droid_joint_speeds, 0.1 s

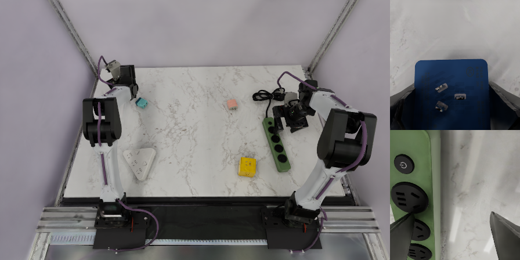R joints -12 110 76 -47 -12 -19, 354 -345 40, 20 19 -96, 18 -97 -16, 79. L joints 1 136 100 -2 -35 -24, 592 403 42, 62 59 -52, 69 -73 -1, 61. Camera -111 15 855, 50 3 -87, 1 -100 -3

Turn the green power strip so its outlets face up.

[0.00, -0.11, 0.20, -0.30, 0.00, 0.00, 0.08, 0.00, 0.00, 0.00, 0.00, 0.00, 0.00, 0.76]
